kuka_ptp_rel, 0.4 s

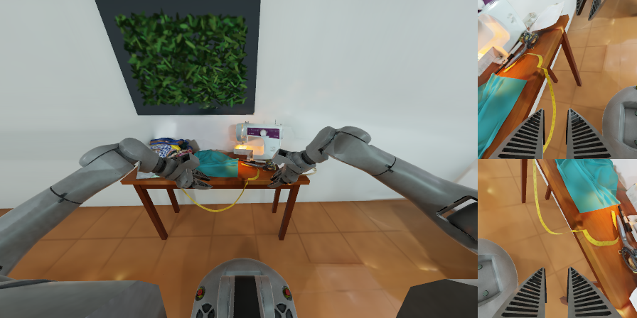R joints -33 -58 -34 -133 10 -75 54, 399 -138 154, 43 34 -84, 87 -39 29, 34. L joints 67 60 -1 -131 -10 47 -59, 377 173 169, 46 -51 -72, -88 -32 -34, 35. Base. Camera -119 27 593, 86 0 -50, 0 -100 0

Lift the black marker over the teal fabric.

R: GRIP(36.4)
L: GRIP(36.4)
SET_base({forward 19.5, left 2.7, turn_left 0.00})
